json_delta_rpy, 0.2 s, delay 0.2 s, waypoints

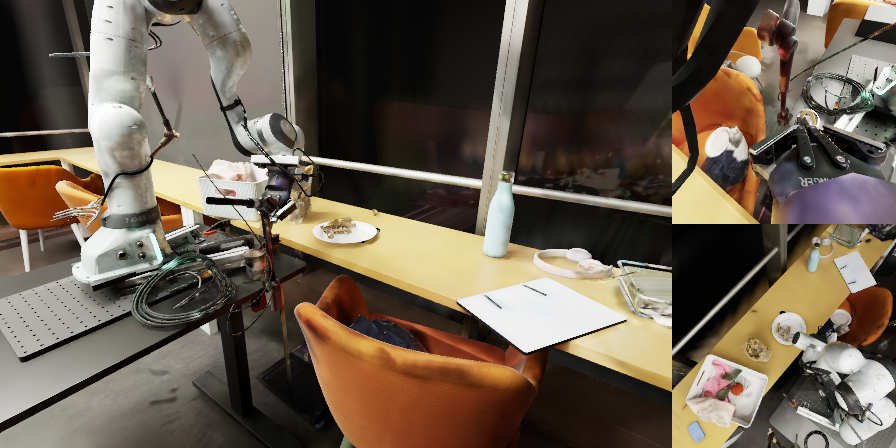R 243 -228 135, -66 -39 -64, -52 86 2, 4. Camera -306 -961 466, 70 62 -34, 66 -75 -1

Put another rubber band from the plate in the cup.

{"arm": {"position": {"x": -34.2, "y": -3.5, "z": -6.0}, "rotation": {"roll": -3.4, "pitch": 3.2, "yaw": -1.3}, "grip": 0.00}}
